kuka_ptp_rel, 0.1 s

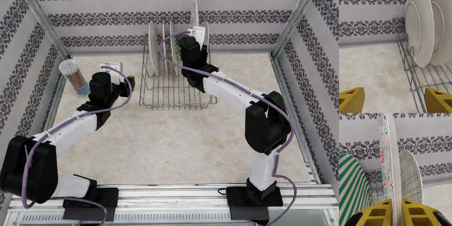R joints 32 112 90 4 43 11, 530 -101 277, 95 -20 -23, -20 -98 1, 4. L joints -14 81 44 17 -4 -5, 424 193 207, 92 -19 -35, -18 -98 5, 57. Camera -111 1 849, 50 1 -87, -1 -100 -1

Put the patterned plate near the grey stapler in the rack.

R: PTP_REL {A1 -0.04, A2 0.28, A3 -0.12, A4 0.34, A5 -0.07, A6 -0.04}
R: GRIP(0.0)
L: GRIP(57.5)
